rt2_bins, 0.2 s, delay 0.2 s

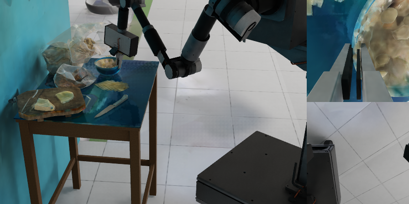R 454 -411 32, -2 0 -100, -1 -100 0, 82. L 662 314 57, 16 0 -99, 99 3 16, 3. Base. Head 31 43. Camera -715 1651 895, 58 -66 -47, -75 -66 0

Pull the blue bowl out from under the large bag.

0 128 128 128 128 128 128 0 115 109 128 128 128 128 255 128 128 128 128 128
